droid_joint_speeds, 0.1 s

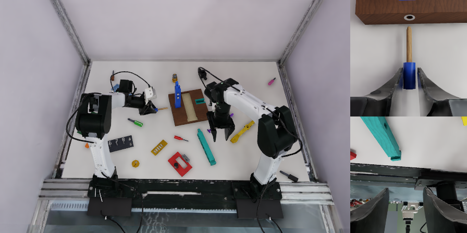R joints 30 104 82 -81 -6 22, 202 -152 126, -24 -1 -97, 13 -99 -2, 46. L joints -5 117 65 -12 56 58, 396 148 36, 18 -85 -49, -98 -21 1, 16. Camera -185 27 990, 49 1 -87, 1 -100 -1

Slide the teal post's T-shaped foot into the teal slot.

[-0.01, 0.00, 0.01, 0.00, -0.02, -0.02, 0.47, 0.00, -0.01, -0.01, 0.00, 0.00, 0.00, 1.00]
